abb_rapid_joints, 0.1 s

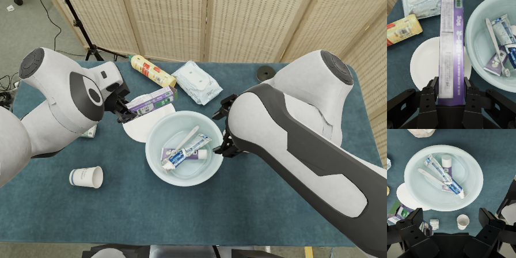R joints 28 -24 -10 -151 31 132 40, 375 -47 271, -2 47 -88, -100 -5 0, 85. L joints -11 -5 12 -148 -36 149 45, 478 221 177, 19 -32 -93, -85 -52 0, 36. Camera 144 4 860, 38 1 -93, 6 -100 1
T_ROB_R: MoveAbsJ [27.7,-23.9,-10.3,-151.2,30.9,131.5,40.5], vmax, fine, tool0;
T_ROB_R: g_MoveTo 84.9;
T_ROB_L: MoveAbsJ [-10.8,-5.1,11.6,-147.6,-36.0,148.9,44.6], vmax, fine, tool0;
T_ROB_L: g_MoveTo 35.8;

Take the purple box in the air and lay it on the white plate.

T_ROB_R: MoveAbsJ [28.0,-23.3,-10.7,-150.4,31.0,130.9,40.4], vmax, fine, tool0;
T_ROB_L: MoveAbsJ [-10.9,7.0,10.9,-143.4,-50.6,155.3,54.4], vmax, fine, tool0;
T_ROB_L: g_MoveTo 35.6;
